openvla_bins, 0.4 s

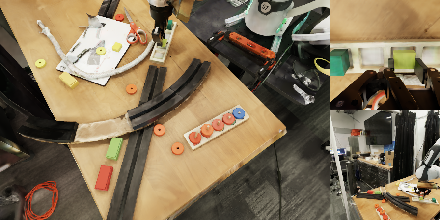R -14 -259 807, 1 46 89, -26 86 -45, 31. Camera 635, 0 -46 -89

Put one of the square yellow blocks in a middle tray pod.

128 129 131 128 128 128 0
